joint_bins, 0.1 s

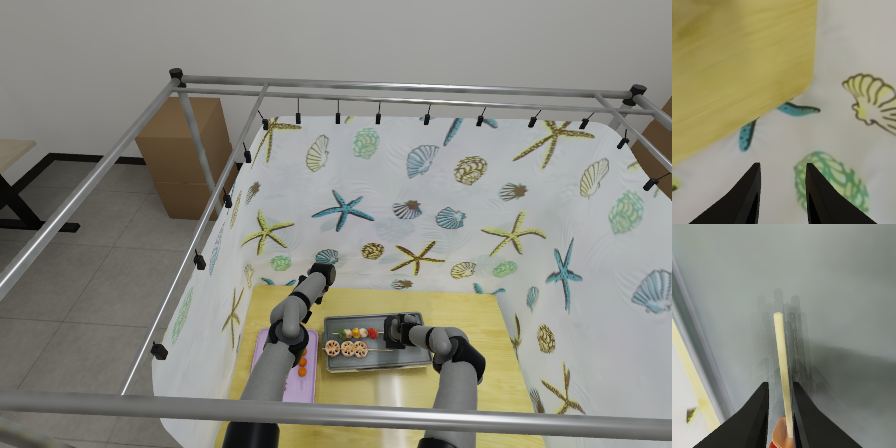R joints -82 16 -127 -63 -127 -4 3, 502 -163 85, 46 14 -88, -89 1 -46, 13. L joints -75 -6 -86 -24 -66 -55 -54, 576 166 182, 28 60 -75, 3 78 63, 24. Camera -65 16 1212, 69 2 -72, 6 -100 2

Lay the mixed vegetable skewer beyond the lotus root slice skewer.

118 132 126 115 130 128 127 67 128 128 128 128 128 128 128 70
